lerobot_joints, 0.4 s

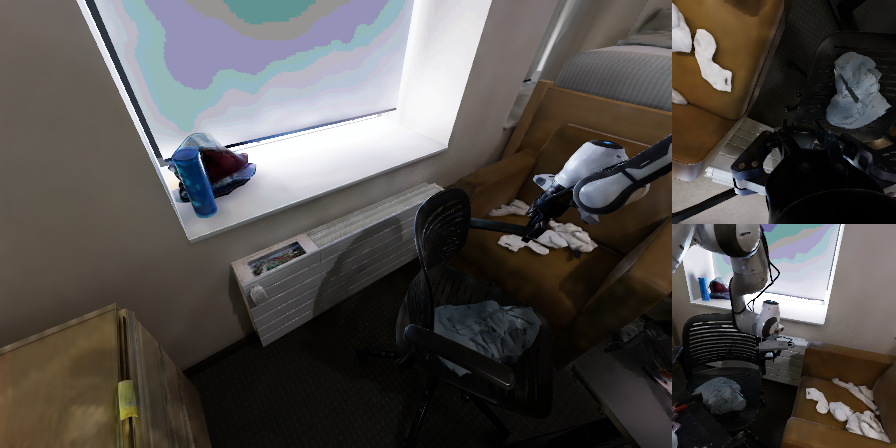R joints -3 40 11 -120 -12 165 -34, 574 104 -58, 8 7 -99, -75 66 -1, 50. Camera 25 890 570, 74 -15 -66, -18 -98 2
{"j1.pos": -3.4, "j2.pos": 40.0, "j3.pos": 11.0, "j4.pos": -120.4, "j5.pos": -12.0, "j6.pos": 164.7, "j7.pos": -33.9, "grip.pos": 57}

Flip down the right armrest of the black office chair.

{"j1.pos": -1.5, "j2.pos": 40.5, "j3.pos": 9.9, "j4.pos": -119.3, "j5.pos": -11.9, "j6.pos": 162.6, "j7.pos": -32.0, "grip.pos": 72}
